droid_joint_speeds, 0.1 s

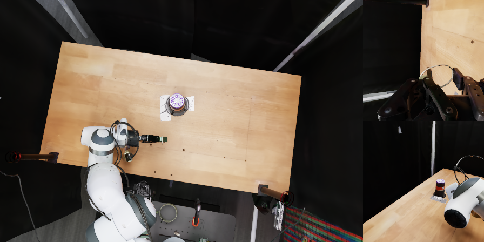R joints 47 39 -6 -107 -52 89 60, 484 135 136, 14 -95 -28, -4 28 -96, 41. Camera 423 47 1582, 11 2 -99, 18 -98 0

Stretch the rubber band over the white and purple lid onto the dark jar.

[0.00, 0.00, 0.00, 0.00, 0.00, 0.00, 0.00, 0.55]
